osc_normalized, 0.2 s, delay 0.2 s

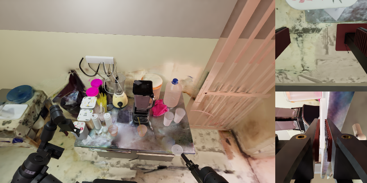R 325 -454 7, 83 56 -1, 0 -1 -100, 7. L 368 464 181, -2 1 -100, -3 -100 -1, 86. Camera -73 -65 1228, 68 3 -74, 6 -100 2

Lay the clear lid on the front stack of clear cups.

[0.033, 0.006, 0.094, -0.006, 0.001, 0.019, 1.00, 0.000, 0.000, 0.000, 0.000, 0.000, 0.000, -1.00]
